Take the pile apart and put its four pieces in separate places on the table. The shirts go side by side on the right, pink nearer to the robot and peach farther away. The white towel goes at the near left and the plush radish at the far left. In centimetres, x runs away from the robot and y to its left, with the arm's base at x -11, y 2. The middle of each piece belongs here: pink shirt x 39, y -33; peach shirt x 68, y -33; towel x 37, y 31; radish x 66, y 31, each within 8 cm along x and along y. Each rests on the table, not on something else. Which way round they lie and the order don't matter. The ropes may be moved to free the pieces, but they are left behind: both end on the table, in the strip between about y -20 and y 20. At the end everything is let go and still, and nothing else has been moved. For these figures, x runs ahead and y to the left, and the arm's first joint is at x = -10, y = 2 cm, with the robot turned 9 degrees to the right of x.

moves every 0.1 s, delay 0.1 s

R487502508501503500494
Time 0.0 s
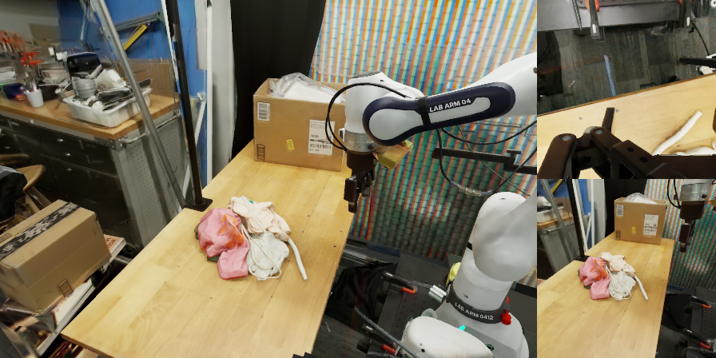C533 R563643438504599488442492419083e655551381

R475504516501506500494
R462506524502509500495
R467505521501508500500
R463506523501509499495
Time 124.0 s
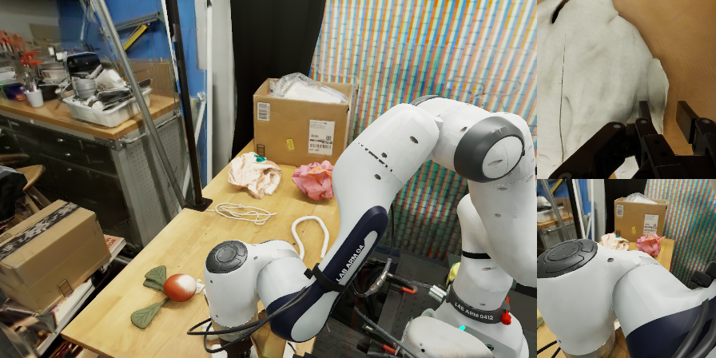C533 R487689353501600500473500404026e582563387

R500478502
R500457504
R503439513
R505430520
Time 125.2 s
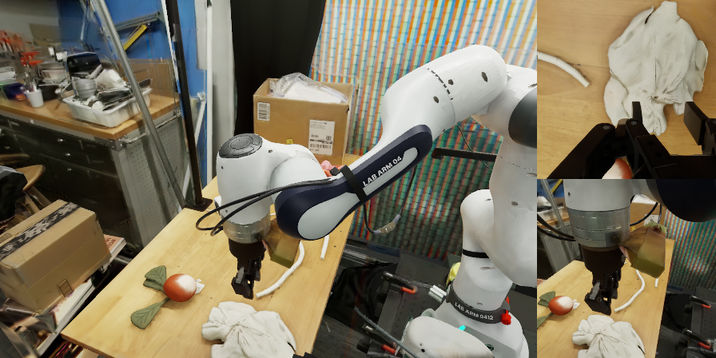C533 R493645379499600504471503404040e608550393

R512445537496497499507
R509444537495497499500
R507445535495497499507
R505447534495497500500
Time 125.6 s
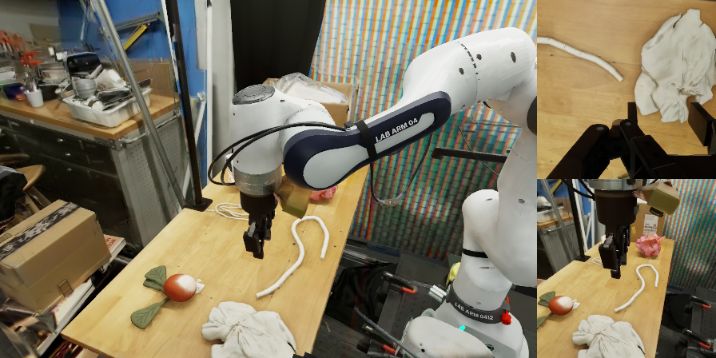C533 R499628392500600504471504404048e616548394

R501462522495497500500
R498476510495497500500
R495489500495497499500
R493497495495496499500
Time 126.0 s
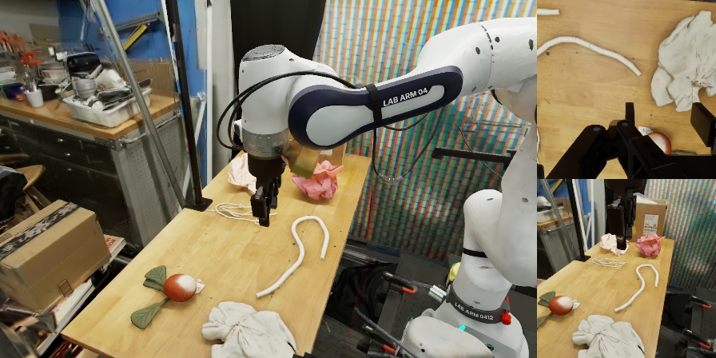C533 R501618399499600504470504405051e620547395

R492499494495496499500
R492500494495497499500
R492500495496497499500
R491500495496497499500
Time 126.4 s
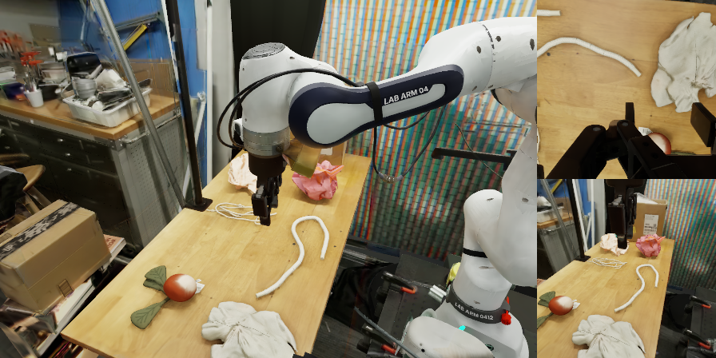C533 R501618399500600503471503404051e620547395

R491500496496497499500
R492500498497498500500
R495500499
R498500500
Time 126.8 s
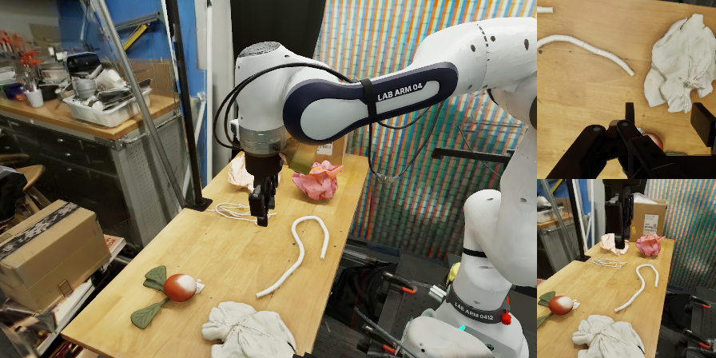C533 R499618398500600500473500404051e618547395

hold
hold
hold
hold
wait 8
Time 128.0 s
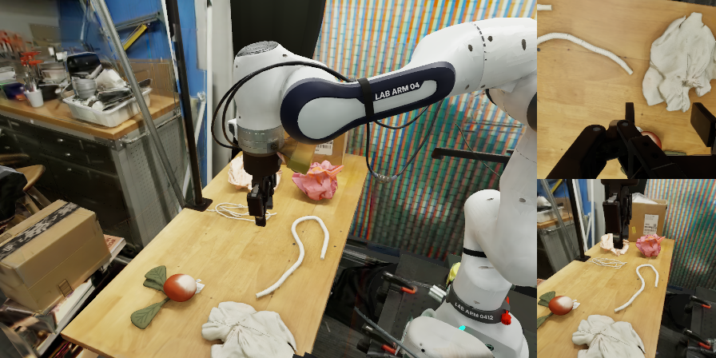C533 R499618398500600499474499404051e618547395

hold
hold
hold
hold
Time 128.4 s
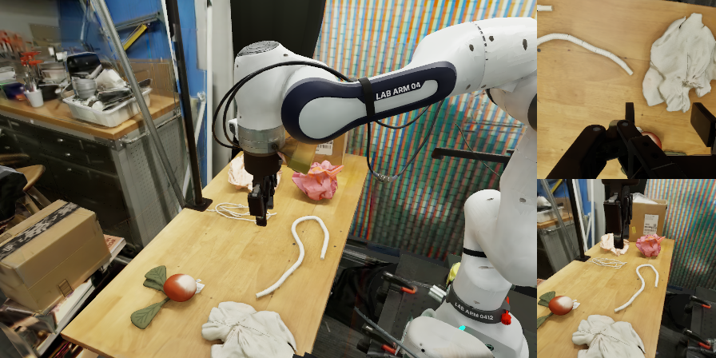C533 R499618398500600499474499404051e618547395

hold
hold
hold
hold
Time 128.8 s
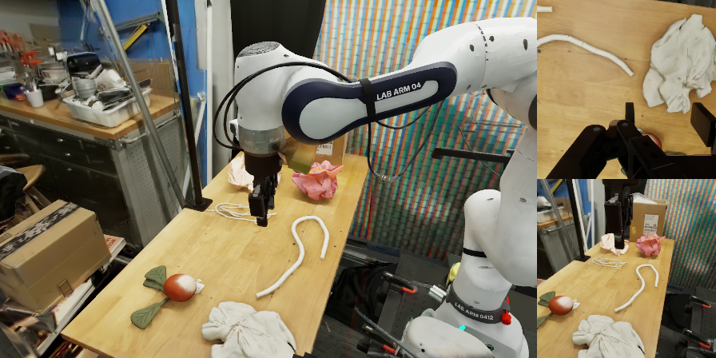C533 R500618398500600500474500404051e618547395

hold
hold
hold
hold
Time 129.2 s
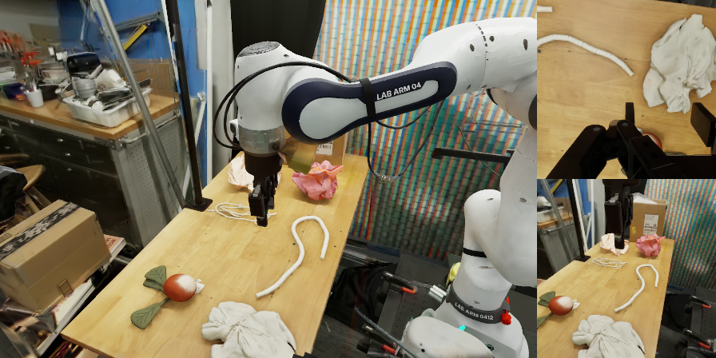C533 R500618398500600500474500404051e618547395

hold
hold
hold
hold
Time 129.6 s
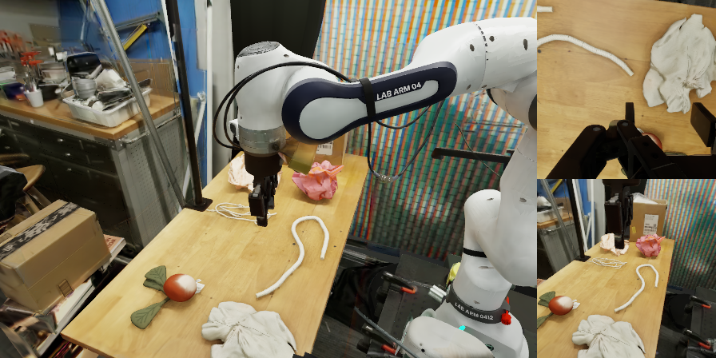C533 R500618398500600500474500404051e618547395

done
